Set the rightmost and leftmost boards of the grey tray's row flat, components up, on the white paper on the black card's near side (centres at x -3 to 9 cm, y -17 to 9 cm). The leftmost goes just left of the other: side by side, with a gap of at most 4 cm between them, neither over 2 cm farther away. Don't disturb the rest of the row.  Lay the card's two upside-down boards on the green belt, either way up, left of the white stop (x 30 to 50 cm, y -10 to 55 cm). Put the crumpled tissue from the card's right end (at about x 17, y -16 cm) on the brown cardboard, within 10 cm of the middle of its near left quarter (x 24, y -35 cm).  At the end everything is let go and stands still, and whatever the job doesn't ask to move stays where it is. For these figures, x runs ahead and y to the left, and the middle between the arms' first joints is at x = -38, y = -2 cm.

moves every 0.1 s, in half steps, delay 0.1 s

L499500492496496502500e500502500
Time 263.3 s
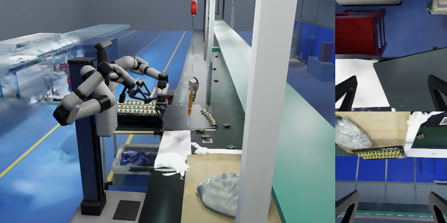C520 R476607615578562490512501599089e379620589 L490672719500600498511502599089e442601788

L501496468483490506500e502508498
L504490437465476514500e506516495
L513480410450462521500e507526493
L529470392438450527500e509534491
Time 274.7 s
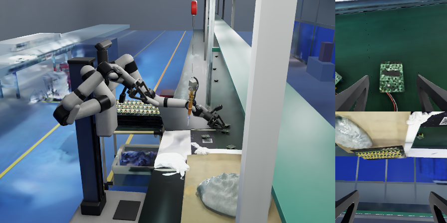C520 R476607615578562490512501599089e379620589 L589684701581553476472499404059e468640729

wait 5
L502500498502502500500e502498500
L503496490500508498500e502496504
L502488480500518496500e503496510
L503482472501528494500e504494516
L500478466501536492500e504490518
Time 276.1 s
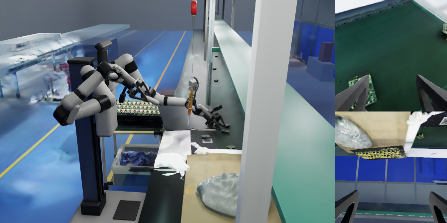C520 R476607615578562490512501599089e379620589 L586681689568550446438501422059e468638734

L456490464510556499500e505482528
L447494471510556501500e505482528
L440502482513554505500e503482528
L437508492515550507500e503484526
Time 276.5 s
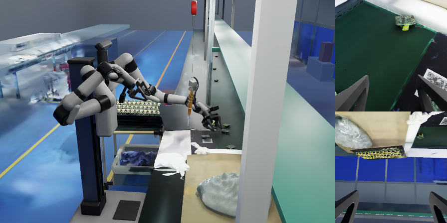C520 R476607615578562490512501599089e379620589 L573681681539554426411503455059e469635740

L439508498515546507500e502484522
L444506504513542507500e502484520
L453506511511534507500e502486516
L465506512511524505500e501490512
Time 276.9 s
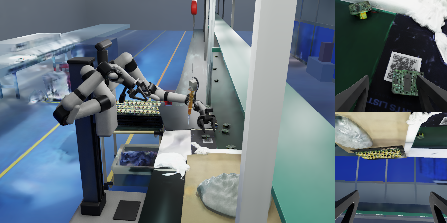C520 R476607615578562490512501599089e379620589 L561683681513561422402499483059e469633744

L481506510508514501500e501494508
L492498503504508500500e502496502
L500494502
L502496502
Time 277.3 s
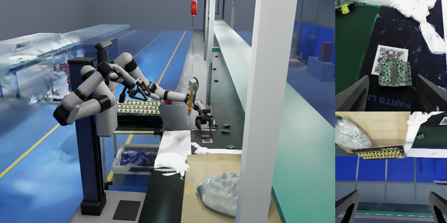C520 R476607615578562490512501599089e379620589 L559684682508564423401498488059e469633745

L502496502
L502496500
L502496500
L502496498
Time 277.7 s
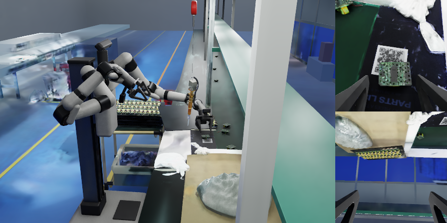C520 R476607615578562490512501599089e379620589 L559683682508564424401499489059e469632745

hold
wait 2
L495520492
L492538485500498500500
L493530487
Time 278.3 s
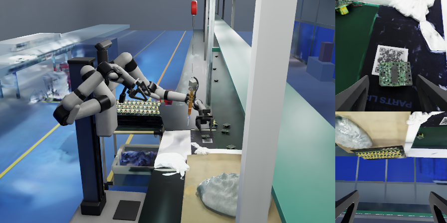C520 R476607615578562490512501599089e379620589 L559685681508565424401500490059e469632744

L495526488
L499524490
L501520490
L501514492
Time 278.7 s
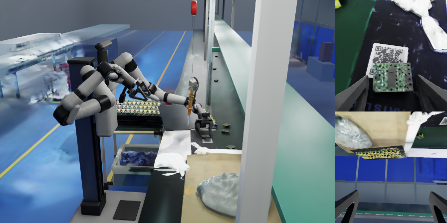C520 R476607615578562490512501599089e379620589 L558690679507565424401499490059e469634742

L504508498498498500495
L504504500498498500495
L502502500500498498490
L502502500500498498490
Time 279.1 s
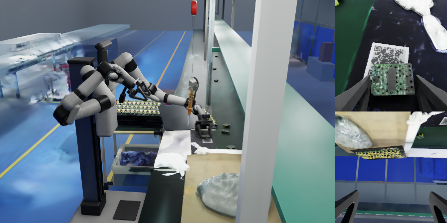C520 R476607615578562490512501599089e379620589 L558691679507564424401499489052e469634741

L502502502500498500490
L500502500500498500490
L500500500500498500495
L500502502500498500495
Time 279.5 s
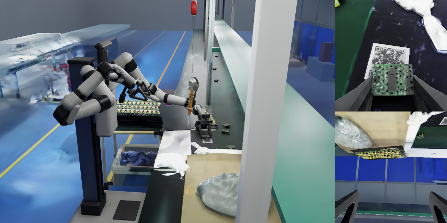C520 R476607615578562490512501599089e379620589 L558691678508564424401500489046e469634741

L500492502500500500495
L498482502500500500505
L498466504
L499456506
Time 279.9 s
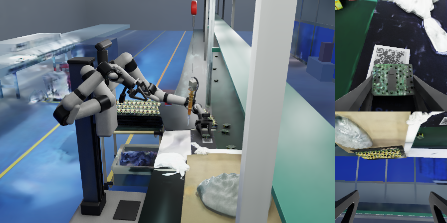C520 R476607615578562490512501599089e379620589 L558688679509564424401500488046e469634742

L499472506
L496492504
L496500498
L496498498
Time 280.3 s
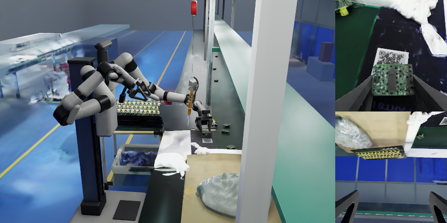C520 R476607615578562490512501599089e379620589 L558685679509564424401500488046e468633744

hold
hold
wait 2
L508496497498496498500e502500498
L525494491496486496500e503504490
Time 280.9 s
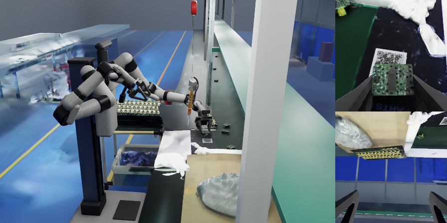C520 R476607615578562490512501599089e379620589 L558684679509564424401499488046e468634744

L549492487491472493500e504506477
L568486481487460489500e504510465
L577490486487450489500e506512459
L578494492487444491500e505512453
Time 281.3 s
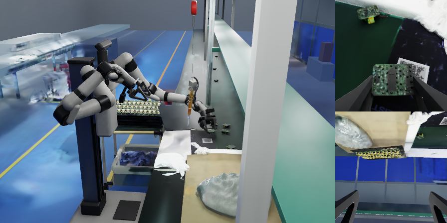C520 R476607615578562490512501599089e379620589 L569681678529559424405505468046e469634740

L570504497485442495500e505512447
L561512504488442499500e502512445
L547518509490444503500e503508447
L533520509492450505500e501506454
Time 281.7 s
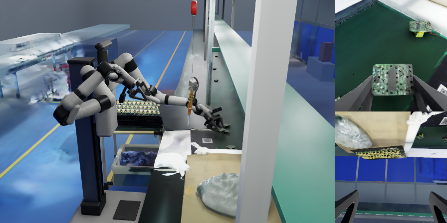C520 R476607615578562490512501599089e379620589 L585681680562552441429504429046e470636730

L521522508495458507500e500504460
L511522509497466506500e499504468
L502518504498480504500e498504480
L498514500498492502500e497504490
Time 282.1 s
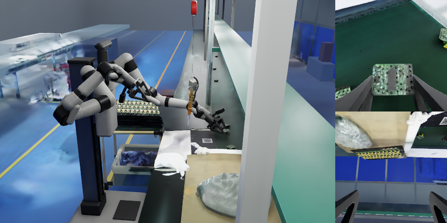C520 R476607615578562490512501599089e379620589 L588683681572552455447501415046e471636725

L496512502
L498510504
L498510502
L500506502
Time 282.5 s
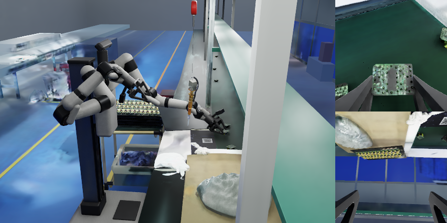C520 R476607615578562490512501599089e379620589 L588684681572552455448500415046e470637724

L498504502
hold
L498504502
hold
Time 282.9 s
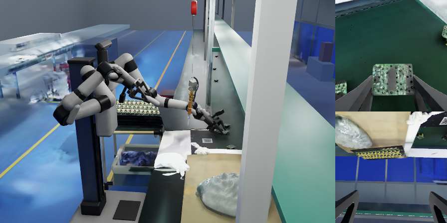C520 R476607615578562490512501599089e379620589 L587685681572553456448499415046e470637723

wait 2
L504510500
L508520499
L504524498
L501512492
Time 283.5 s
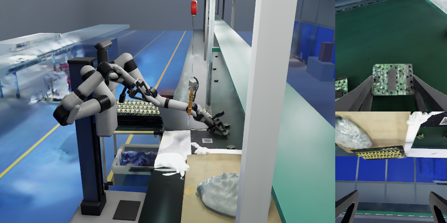C520 R476607615578562490512501599089e379620589 L587690683572554457450499414046e471635722

L503502490
L503500492
L501500492500502500514
L499496492500502500511
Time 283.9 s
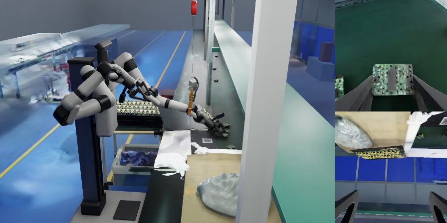C520 R476607615578562490512501599089e379620589 L588691682573553457449499414048e472634721

L499496494500502500507
hold
hold
hold
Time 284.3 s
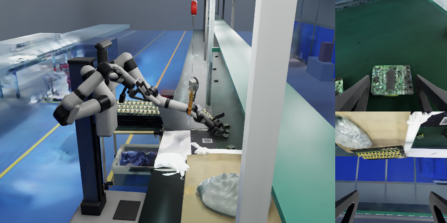C520 R476607615578562490512501599089e379620589 L588690682573553457449500414057e472634721

L496490500
L492482503
L489468511
L482472520
L486490518
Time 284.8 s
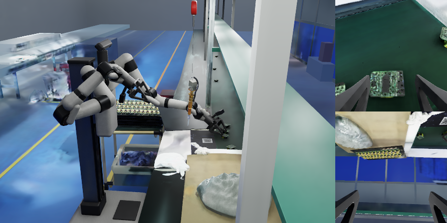C520 R476607615578562490512501599089e379620589 L586683681572552455448499415057e470637724

L495504513
L497510506
L499508506
L499506506
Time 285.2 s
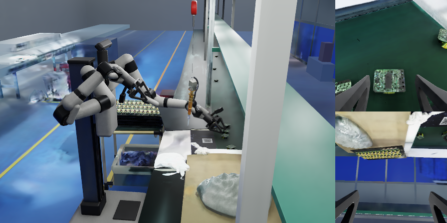C520 R476607615578562490512501599089e379620589 L586682682573552455448500415057e469639726

L499508506
L498506504
L498504502
hold
hold
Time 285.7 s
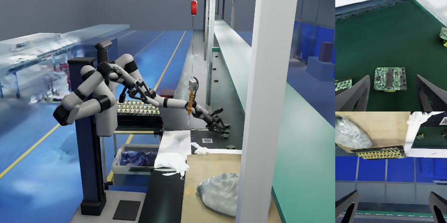C520 R476607615578562490512501599089e379620589 L586683683573553456448500414057e468639726

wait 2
L500500500e500500500
L502496502504506498500e502498502
L507492505510512495500e502496504
L509486509515518492500e504494504
L511480511519522490500e507492505
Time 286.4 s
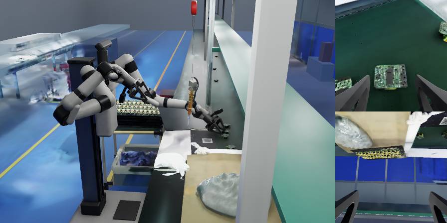C520 R476607615578562490512501599089e379620589 L585684683571554454444503417057e469639727

L512476517525528489500e509488509
L510478521529532493500e509486509
L509480527532532495500e511484509
L506484534536532498500e511484509
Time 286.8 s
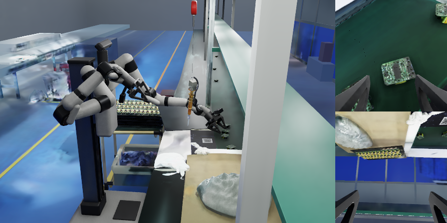C520 R476607615578562490512501599089e379620589 L586683686563560452430519432057e470638728

L498490542540534502500e509484509
L493494553543532508500e509484511
L490498563545528511500e509484511
L487496572546526513500e509482511
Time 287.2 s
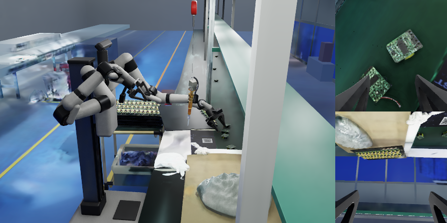C520 R476607615578562490512501599089e379620589 L584684697548578460414532460057e471635730

L484494578546522517500e509484511
L481492586546516519500e509484509
L483486584542510520500e509484507
L482482578538508520500e509484507
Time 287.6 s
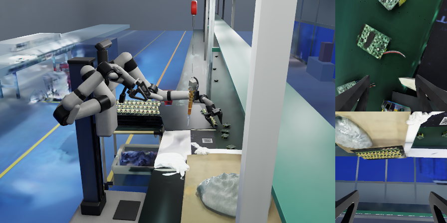C520 R476607615578562490512501599089e379620589 L579684714532593482406529481057e472633732

L481482572532504519500e507486505
L484482562526502515500e505490506
L487488550521502512500e503492506
L493488529513502507500e502494504
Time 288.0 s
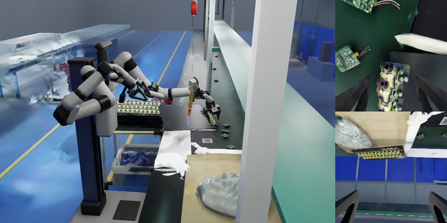C520 R476607615578562490512501599089e379620589 L576682726522598499403521487057e473631733

L497488512506500503500e502496502
L498494504
L500494504
L502494502
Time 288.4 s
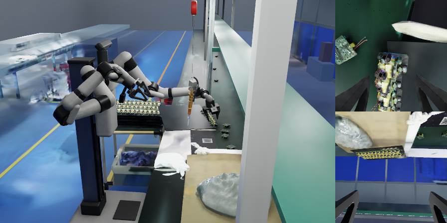C520 R476607615578562490512501599089e379620589 L576682727520598501403520488057e474630734

L502492502
L502492502
L500496500
hold
hold
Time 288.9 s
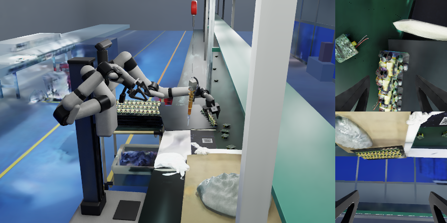C520 R476607615578562490512501599089e379620589 L576681728520598502403520488057e474629733

hold
L506512499
L512526499
L510532497
L505526493
L504520496
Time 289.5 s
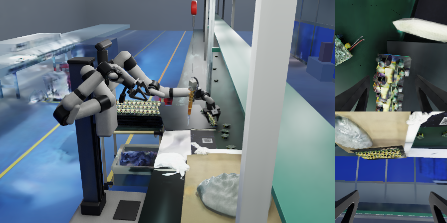C520 R476607615578562490512501599089e379620589 L577687728519598503403520488057e476627732

L504518498
L504512498
L504508496
L505502493
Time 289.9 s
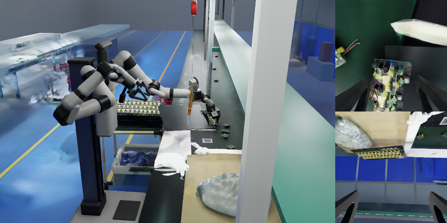C520 R476607615578562490512501599089e379620589 L577690728519598503403519488057e476626731

L504502496
L504504496500502498495
L504506498500502498495
L502504498498500498490
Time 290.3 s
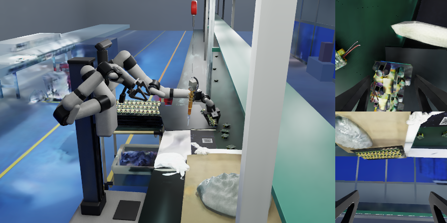C520 R476607615578562490512501599089e379620589 L577690728519598503403520488053e476626730

L502500498498500498490
L502502498500500498490
L500502498500500498490
L500504498500500500495
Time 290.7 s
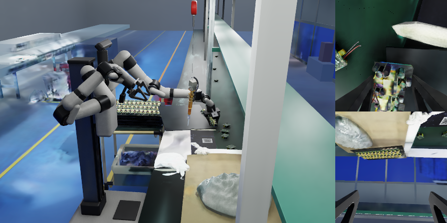C520 R476607615578562490512501599089e379620589 L577690728520598502403520488047e476626730

L500504498498500500495e500496502
L499500494500500500495
L503490488500500498505
L503482486
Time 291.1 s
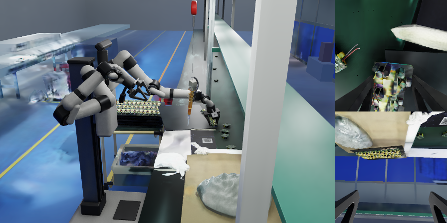C520 R476607615578562490512501599089e379620589 L577690727521598503403521489047e476626730

L499476488
L497470492
L498466500
L496480504
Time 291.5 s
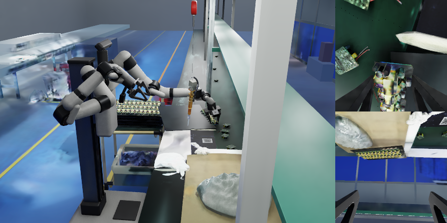C520 R476607615578562490512501599089e379620589 L578683725521598502403522489047e476627730

L496496504
L494508501
L494508501
L496504500
